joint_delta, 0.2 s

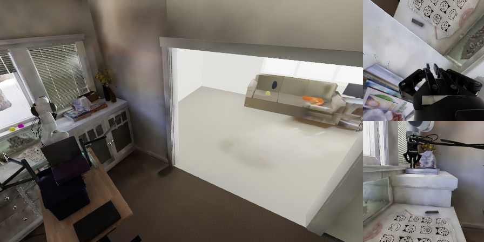R joints -14 11 8 -105 -5 120 35, 621 -83 282, 6 -6 -100, 62 78 -1, 20. Camera -2008 -5 1477, 63 -58 -52, -68 -73 0

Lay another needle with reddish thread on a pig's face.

R471628478675509439443499
